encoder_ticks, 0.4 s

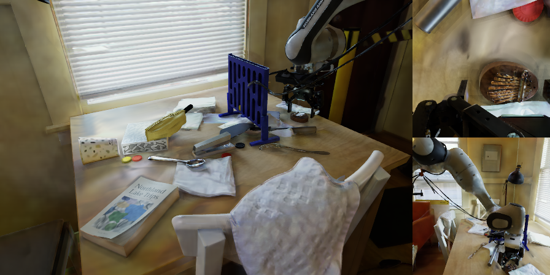R joints 3 38 -19 -110 18 144 62, 595 -168 22, -1 -1 -100, 100 2 -1, 85. Camera 168 737 445, 64 -60 -47, -70 -71 -5
2085,2483,1829,799,2257,3688,2757,85

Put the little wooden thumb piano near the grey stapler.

2068,2502,1847,807,2273,3708,2733,85
